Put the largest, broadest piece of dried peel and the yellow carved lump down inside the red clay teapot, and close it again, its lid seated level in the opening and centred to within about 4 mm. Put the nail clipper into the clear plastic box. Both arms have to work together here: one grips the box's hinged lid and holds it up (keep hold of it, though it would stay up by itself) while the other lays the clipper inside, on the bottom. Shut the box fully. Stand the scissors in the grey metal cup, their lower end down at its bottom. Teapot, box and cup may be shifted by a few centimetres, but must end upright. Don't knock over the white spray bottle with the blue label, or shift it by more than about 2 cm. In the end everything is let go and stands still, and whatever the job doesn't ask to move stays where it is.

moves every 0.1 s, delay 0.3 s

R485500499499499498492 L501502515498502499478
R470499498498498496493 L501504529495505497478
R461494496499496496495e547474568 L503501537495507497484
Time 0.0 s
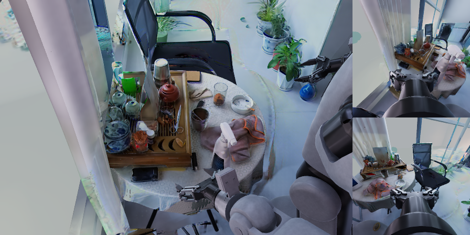C547 R622699497428557540547497588101e717670391 L512702380456557570585502552101e597633263

R462495496499496496491e572437602 L502502536495507498473
R464506490497495493492e556431617 L503503537495507497477e427499508
R463506489497496493494e524447613 L502504535494506497484e420489512
R465503491498495493490 L501508532494506498474
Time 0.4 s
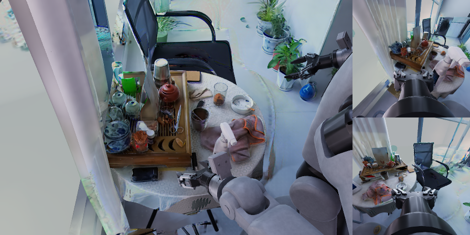C547 R609697498430561538546497589093e725665411 L512704393464564568589502546074e580637264

R464499494498495494492 L500510532495506497477
R464498498499497495494e473477582 L499512530494506497485e412453538
R465498498500497495491 L495518526496503499487e439481533
R464498498499497495492 L492526520497501501490
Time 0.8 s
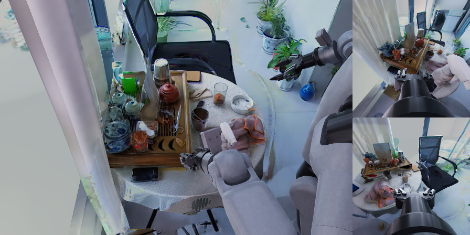C547 R594699495434569531542498591081e732647452 L513706408473570566592500538040e552636271

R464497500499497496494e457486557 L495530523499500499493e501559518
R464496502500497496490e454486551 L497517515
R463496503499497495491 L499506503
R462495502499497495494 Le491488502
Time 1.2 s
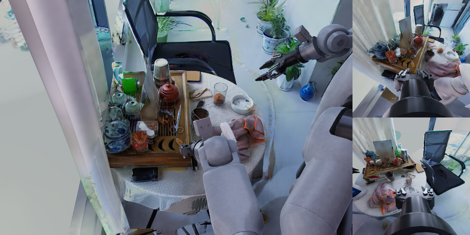C547 R580699493438574526538498593072e717642479 L510714418475573564593501536028e535636281

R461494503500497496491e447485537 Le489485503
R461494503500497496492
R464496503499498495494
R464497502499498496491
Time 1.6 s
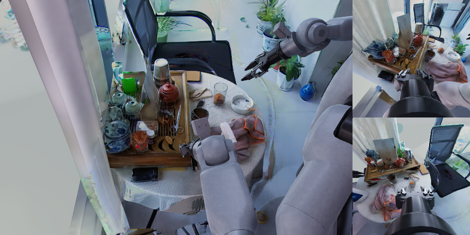C547 R567698492442579522535499594063e700638494 L510715419475573564593501536028e534641283

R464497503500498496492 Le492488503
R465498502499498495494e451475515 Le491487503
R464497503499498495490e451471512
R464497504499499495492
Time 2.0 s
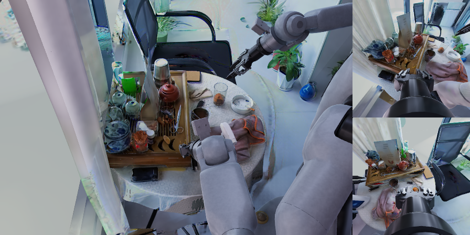C547 R551697491447583517530499595051e677630505 L510715420475573564593501536028e533639284

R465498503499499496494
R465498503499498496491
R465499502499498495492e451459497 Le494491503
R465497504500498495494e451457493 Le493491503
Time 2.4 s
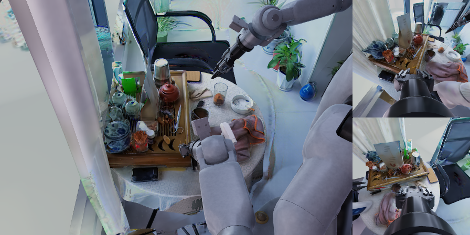C547 R536696490453587513527500596042e657619508 L510715419475573564593501536028e531637284

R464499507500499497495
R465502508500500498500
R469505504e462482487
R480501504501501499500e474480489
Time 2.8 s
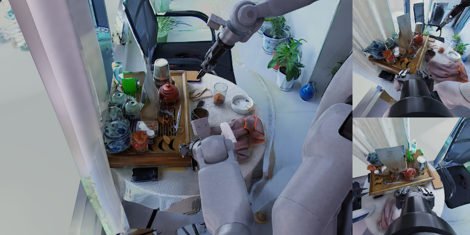C547 R521696489458590510523501597033e639607506 L510715419475573564593501536028e530635285

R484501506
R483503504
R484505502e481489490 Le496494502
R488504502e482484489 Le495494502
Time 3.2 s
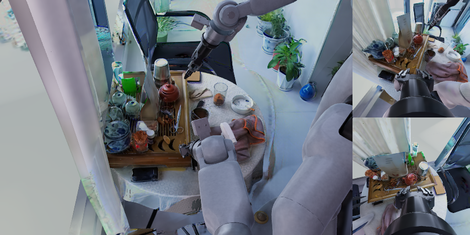C547 R512697490459591510524500597031e627601502 L510715419475573564593501536028e530635285

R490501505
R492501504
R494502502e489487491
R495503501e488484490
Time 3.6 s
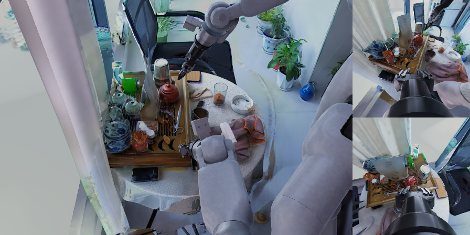C547 R506698490459591510524500597031e620597499 L510715419475573564593501536028e529633285

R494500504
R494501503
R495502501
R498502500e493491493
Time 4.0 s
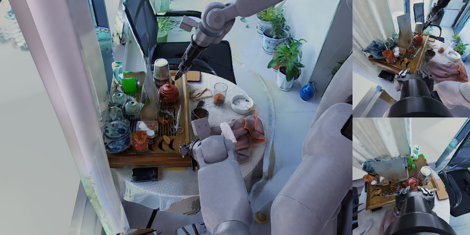C547 R503699490459591510524500597031e617594496 L510715419475573564593501536028e529633285

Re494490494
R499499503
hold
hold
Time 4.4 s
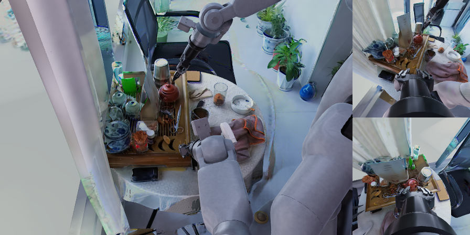C547 R502699490459591510524500597031e615593495 L510715419475573564593501536028e529633285

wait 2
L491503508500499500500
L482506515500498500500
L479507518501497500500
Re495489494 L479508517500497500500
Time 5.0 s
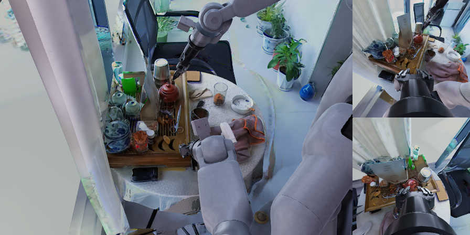C547 R502700491459591510524500597031e614592494 L509715420474573563593501536028e529636286

R495508499e488495491 L480508516500497500500
R491514500 L482507514e492511515
R491517498 L487506510e490502512
R493515499 L490507507500499500500
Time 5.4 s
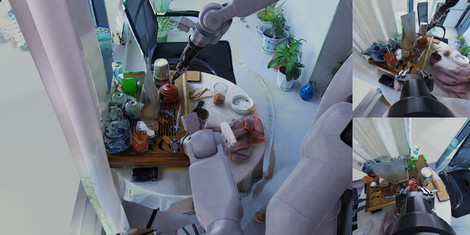C547 R501700491459591510524500597031e612591493 L500718428472572563592501540028e528646291

R494512500500500499500 L494507507
R496510499 L496506506
R496508499 L496505505500499500500e493497507
R498506500 L499504503e491493506
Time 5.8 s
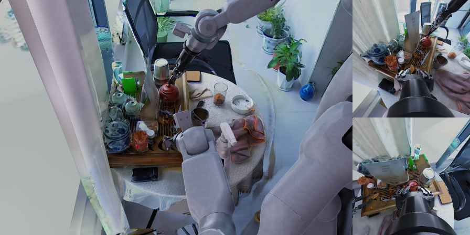C547 R498706490460591510524500597031e608594491 L496720431471572563591501541028e526648295

R498506500 L499504500
R498506500 L499506501
R498507499 L499506502
R498507500 L501505504
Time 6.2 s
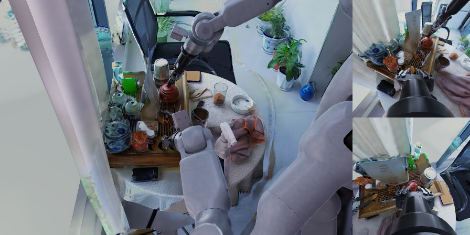C547 R496708490460591510524500597031e606596490 L495722432470572562591501542028e524649298

R498505500 L500504503e494495504
R500503500499500500494 L501502502500500500494e494494503
R500501499499500500494 L499501498499500500494
R501501500500500500488 L501501500500501500488
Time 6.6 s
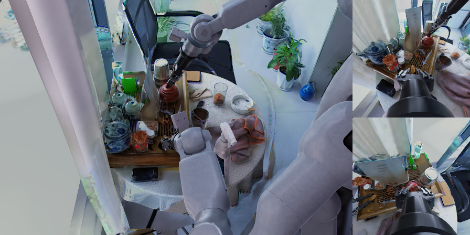C547 R496710490460591510524500597031e605597490 L494724434470572563591500542028e524649298

R501501500500500500488 L500500500500500500488
R501501499500500500488 L500501500500500500489
R500500499500500500490 L501501500500500500490
R500500499500500500492 L501501500500500500494
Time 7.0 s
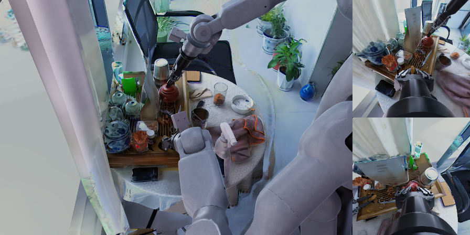C547 R496710490460591510524500597018e605598489 L494724433470572562591501542018e523647299

R500500499500500500493 L501501500500500500494
R500500500500500500495 L501500500500500500494
R499500500500500500495 L501500500500500500504
R499500500500500500504
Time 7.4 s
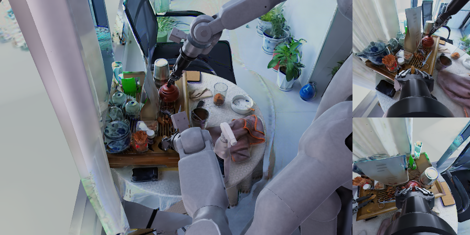C547 R496711490460591510524500597012e605598489 L494724433470572562591501542018e523647299

hold
hold
hold
R500496500 L501492502
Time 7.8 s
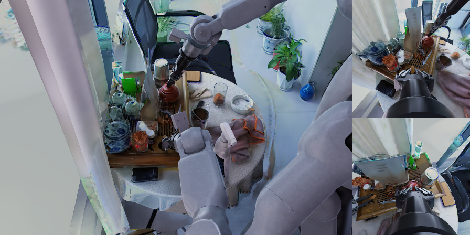C547 R496710490460591510524500597012e605597489 L494724433470572562591501542018e523647299

R501491500 L501483503
R501480500 L501470519496505499500
R501473501 L501464532492509498500
R512478506 L499466540494508499500e462471544
R526487510 L498481532493507500500
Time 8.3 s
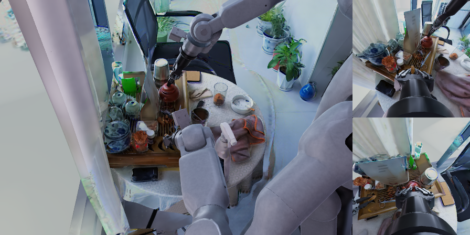C547 R496707490461591510524500597012e607595490 L496720435473576559592502539018e519645303

R532494511 L498489526493506499500
R532496509 L497493528493506499500
R534497510 L495495531493506499500e479453551
R535498511 L495496532493506499500e484452554
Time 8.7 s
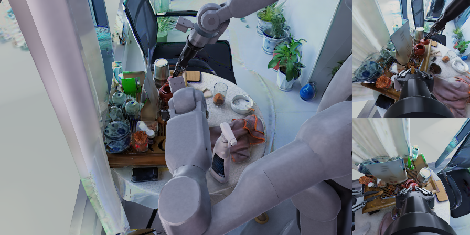C547 R504701493460591510524500597012e615590493 L497708450482581555596502528018e507633320

R535498510 L492496532493506500500
R534498510e526483504 L493498532493506500500
R531498509e522482501 L492497530494504500500e502462552
R521498507 L491497520496502500500e504470536
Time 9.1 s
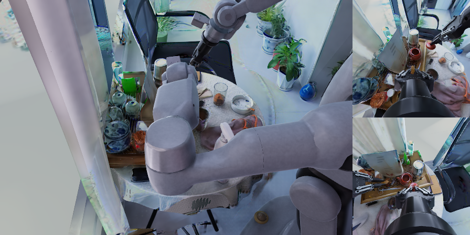C547 R518700498460591510524500597012e626585498 L498707464490587548598502518018e501616341

R509499502 L492497516497502500500
R502499499 L494498516497502500500
Re494488492 L495495517498503501500e507480528
Re492486491 L495496513498502500500e508481524
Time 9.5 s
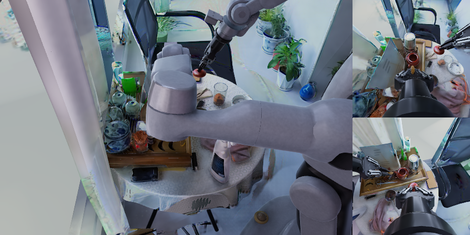C547 R527700500461591510524500597012e632580498 L497707473494590542599501512018e501604358

R500499502 L494497510498501500500
L495497509
L495496508499501501500e507485516
Re492487491 L497497507e509481518
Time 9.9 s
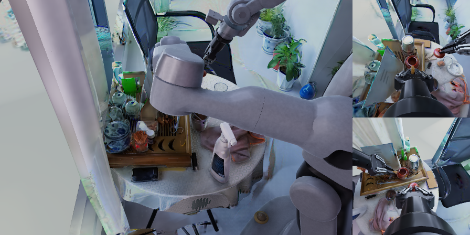C547 R527699500460591510524500597012e631578496 L497706479496592539600501508018e504598368

Re490486489 L495496507499501501500
R500499502 L496498505
L496497506e509486514
L498498504e508486512
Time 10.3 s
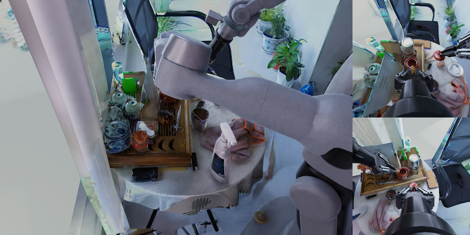C547 R527699500460591510524500597012e630576495 L497706482497593538600501506018e507594374

Re495493494 L496496502
Re496494495 L497497500
L498497501
L498497501
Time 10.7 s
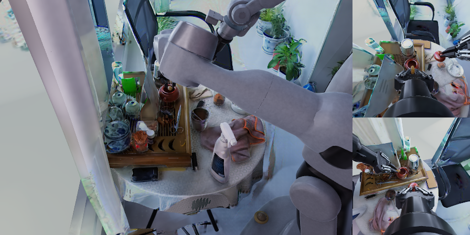C547 R527700500460591510524500597012e629575495 L496706483497593537600501506018e509591377

L498498501
L499498500
L499499500
hold
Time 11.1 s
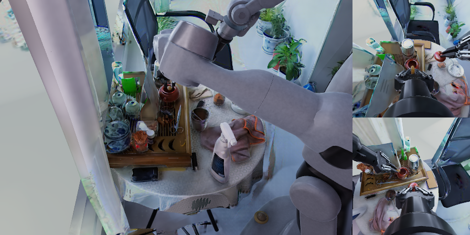C547 R527699501460591510524500597012e628574494 L496705483497593537600501506018e509591377

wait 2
L499508509
L499514516
L501512514e510501524
L499508511e511495521
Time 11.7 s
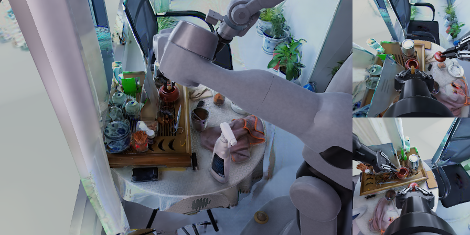C547 R527699501460591510524500597012e628574494 L495706484496593538600501506018e510591379

L496508508
L498511506
L500510505
L500508505e507501513
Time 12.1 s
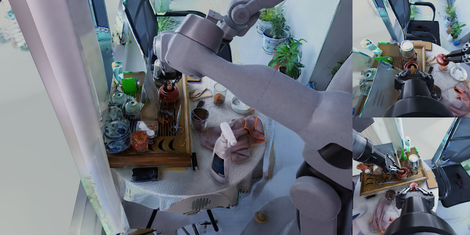C547 R527699500460591510524500597012e628574494 L495711489496593538600501506018e512592386

L500504504e507497512
L499503503
L499503504
L500506504
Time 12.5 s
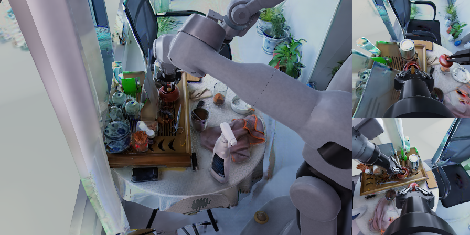C547 R527699500460591510524500597012e628574494 L496714490497593537600501506018e514594389

L501507504
L500505503
L501502502499501500514
L501501501499501500505e504497505
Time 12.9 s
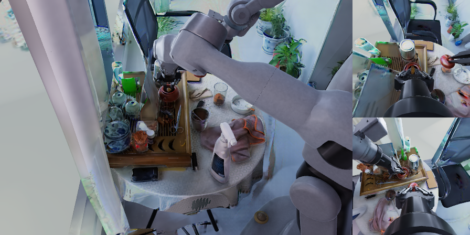C547 R527699500460591510524500597012e628574494 L495716492496593538600501506018e514594391

L500500500
hold
hold
hold
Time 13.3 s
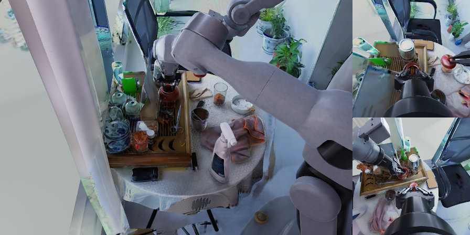C547 R527699500460591510524500597012e628574494 L495717492497593537600501506024e515595393

hold
hold
hold
hold
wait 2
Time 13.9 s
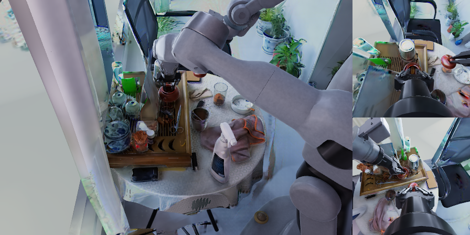C547 R527699501460591510524500597012e628574494 L495716492497593537600501506024e515593392

L501486494
L501472487
L501475482502492501500
L505489479504485502500
L512499475504484501506
L511499475504484501506
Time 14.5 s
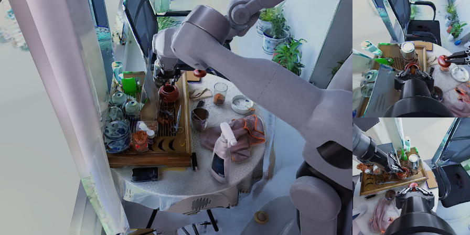C547 R527699501460591510524500597012e628574494 L493707488492592538599503511024e514588387

L509500475504483501508
L509501475504483501505
L508505471504483502500
L507508468504483502500
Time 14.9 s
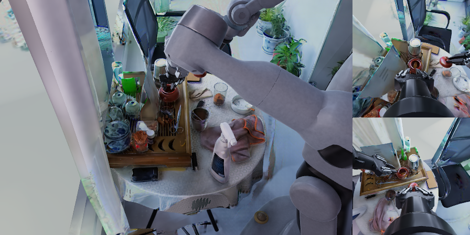C547 R527699501460591510524500597012e628574494 L495706479479589541593505537029e511584378

L507512466504483501500
L505513467504484501500e487520481
L506511478502490500500e489520484
L505508484502492500500
